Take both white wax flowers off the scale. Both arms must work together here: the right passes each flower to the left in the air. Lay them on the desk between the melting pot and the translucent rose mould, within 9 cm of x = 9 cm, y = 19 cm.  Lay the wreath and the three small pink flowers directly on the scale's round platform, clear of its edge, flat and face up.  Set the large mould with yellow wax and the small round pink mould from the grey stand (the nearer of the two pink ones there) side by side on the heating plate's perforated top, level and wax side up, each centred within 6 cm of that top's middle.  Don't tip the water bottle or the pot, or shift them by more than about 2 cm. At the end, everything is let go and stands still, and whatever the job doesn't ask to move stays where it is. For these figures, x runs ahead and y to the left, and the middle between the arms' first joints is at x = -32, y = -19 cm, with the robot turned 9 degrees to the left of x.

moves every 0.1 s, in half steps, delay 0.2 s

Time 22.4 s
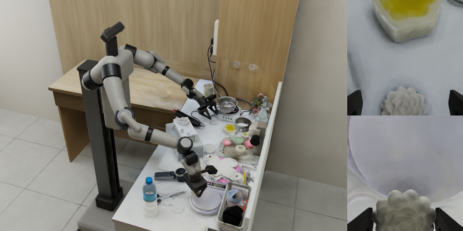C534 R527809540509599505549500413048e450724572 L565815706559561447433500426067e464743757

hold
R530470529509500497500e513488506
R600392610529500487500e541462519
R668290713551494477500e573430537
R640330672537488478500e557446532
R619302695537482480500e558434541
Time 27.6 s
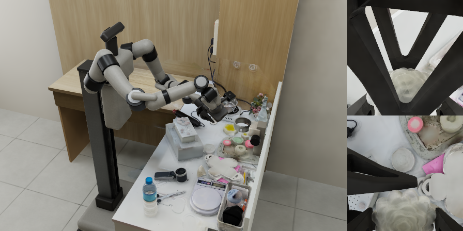C534 R554747606518583553562532428048e462705579 L555751605561530427421535449046e487755711

R496488495501500502511 L501488497
R498478488
R499470481
R498470477
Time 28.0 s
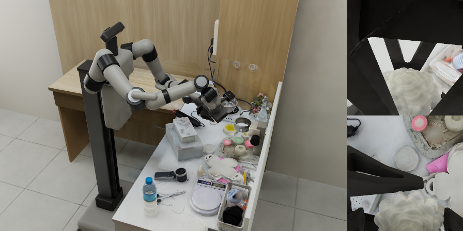C534 R553745606517583554562533429062e462703579 L556749604561529426422536449046e487755711

R497474480 Le492510495
R498478482 Le491510493
R499484485
R500490489 L498506501
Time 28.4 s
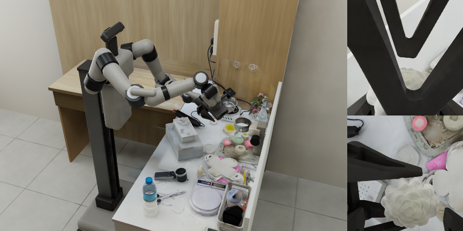C534 R553740604517583554562534429062e462700579 L556747604561528426422536449046e487756711

R500492489497500499472 L498504501
R500492489497500499472
R500490487499500498483e496476500
R500488487e494474500
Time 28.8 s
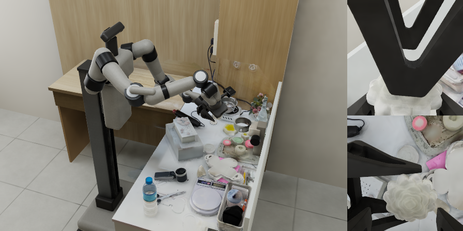C534 R552739603517583554562533429033e461698579 L556748604561529426422536449046e486756710

R503486484
R503488486
R503492490
R502496493
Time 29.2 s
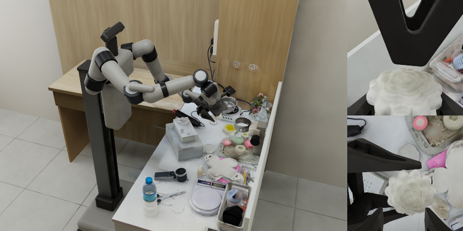C534 R552737602517582554562534429033e460695578 L555748604561529426422536449046e486756710

R502496493
R502498493
R502498493
R500500496
R501500497
hold
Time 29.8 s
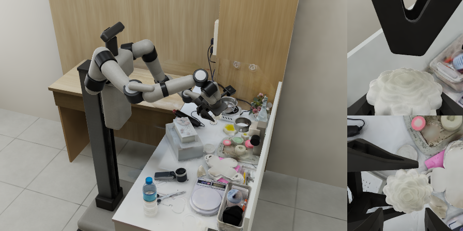C534 R552736601517583554562533429033e460695578 L555748604561529426422536449046e486756710

hold
hold
hold
L509526514501498504490e495502508
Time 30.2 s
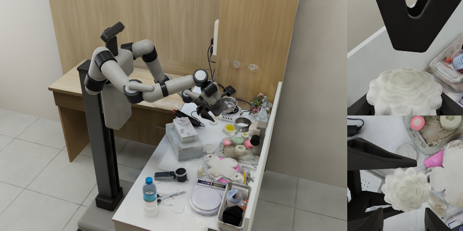C534 R552736601517583554562533429033e460695578 L555748604561529426422536449046e485757712

L533592554507494519490e483508534
L556676618511486536490e468514565
L565746687517476551490e452512594
L531670631511484534490e467506566
L517660649508482533490e463500567
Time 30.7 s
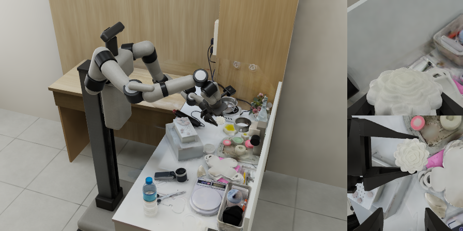C534 R552736601517583554562533429033e460695578 L565775624559545433420521443046e481758719

L513658685500476536490e456494578
L519632668510478526490e468492563
L493626660510480526490e466488557
L487578626495484521490e471488549
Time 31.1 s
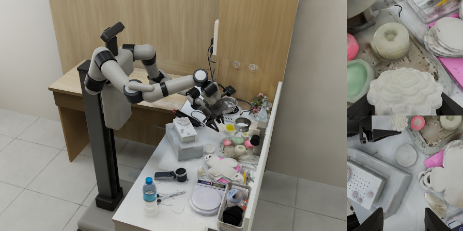C534 R552736601517583554562533429033e460695578 L568808660557564448427509432046e474758733

L507564640503482514490e479482546
L497540573505492509490e489490523
L494504502
L501492491
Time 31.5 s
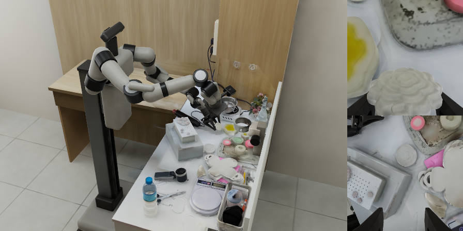C534 R552736601517583554562533429033e460695578 L566820680554569452433500426046e470756741

L502494495
L503496497
L503496497
L504496499
hold
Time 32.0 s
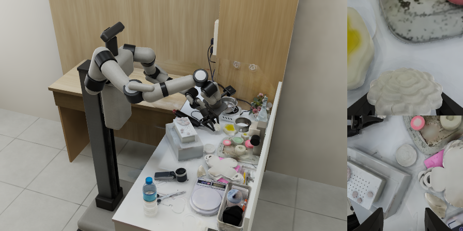C534 R552736601517583554562533429033e460695578 L566819679554569451433500426046e469756741

hold
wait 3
R497512499495496498500e497504497
R490544502483482495500e490518489
R477586508471462491500e482536479
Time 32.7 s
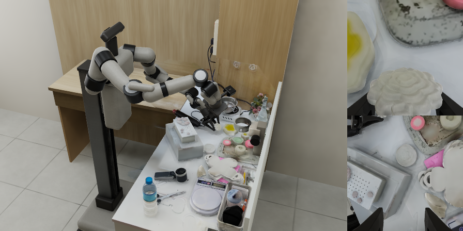C534 R553737601517583553563532429033e460696578 L567818678554568450433500426046e469756741

R459626521464444488500e471554472
R437650542467432486500e460564468
R414650568474424488500e454564468
R398634587485422488500e454560472
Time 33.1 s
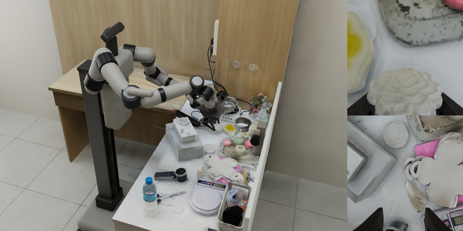C534 R546757607509592538588510454033e455703574 L567818678554568450432500426046e469756741

R390610596496428489500e453552477
R402578581501444491500e460540483
R432546548502468495500e472524489
R474518516501488497500e487510494
